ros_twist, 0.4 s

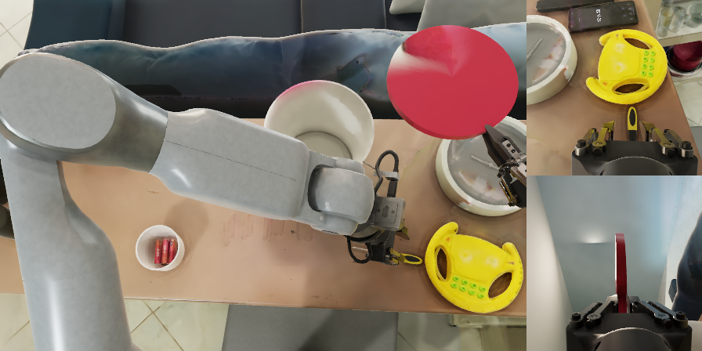R 456 -216 244, 80 60 0, 0 0 -100, 14. L 302 -142 57, -3 -52 -85, -100 7 -1, 38. Camera 156 19 876, 29 13 -95, 15 -98 -9

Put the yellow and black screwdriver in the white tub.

right_twist: {linear: {x: 0.000, y: 0.000, z: 0.000}, angular: {x: 0.00, y: 0.00, z: 0.00}}
right_gripper: {position: 0.000}
left_twist: {linear: {x: -0.005, y: 0.005, z: -0.010}, angular: {x: 0.03, y: 0.00, z: 0.03}}
left_gripper: {position: 0.038}
